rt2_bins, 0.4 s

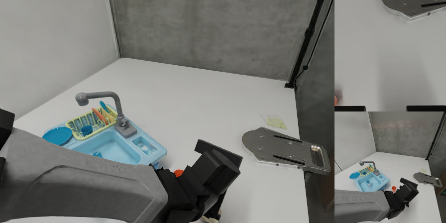R 488 -340 88, 75 -15 -64, -20 -98 -1, 8. Camera 192 -371 565, 74 35 -58, 40 -92 -4

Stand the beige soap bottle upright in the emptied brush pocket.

0 128 132 155 128 129 127 255
